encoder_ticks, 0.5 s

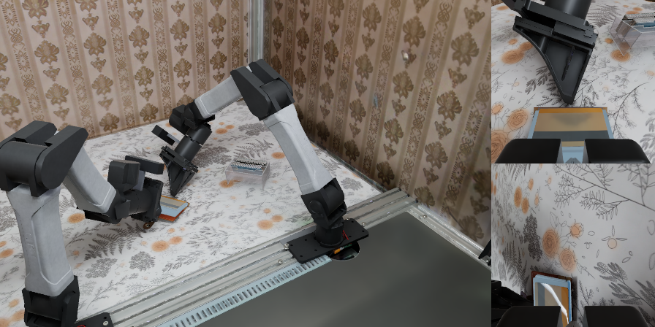R joints 21 129 91 -42 -48 -5, 334 -48 18, -16 73 -66, 43 -55 -72, 0. L joints -44 98 32 36 6 4, 276 19 12, 54 -68 -50, -78 -62 0, 0. Camera -630 252 762, 74 -39 -55, -47 -88 0
2283,3521,3083,1568,1502,1991,0,1549,3169,2408,2462,2121,2090,0

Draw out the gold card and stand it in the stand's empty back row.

2299,3488,3056,1591,1506,2015,0,1545,3181,2418,2454,2115,2092,0
